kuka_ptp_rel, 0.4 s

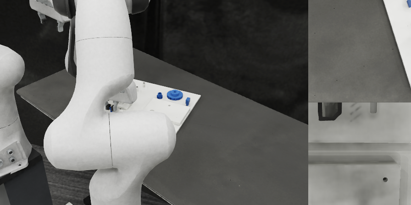R joints 48 33 0 -119 -1 144 78, 359 163 45, -10 -12 -99, 29 -95 8, 11. L joints 10 -31 13 -154 10 121 62, 324 400 305, -5 1 -100, -2 -100 -1, 78. Camera -382 -705 840, 62 55 -57, 66 -75 0

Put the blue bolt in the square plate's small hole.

R: PTP_REL {A1 -0.02, A2 0.05, A3 -0.01, A4 0.12, A5 0.00, A6 -0.05, A7 -0.02}
R: GRIP(0.0)
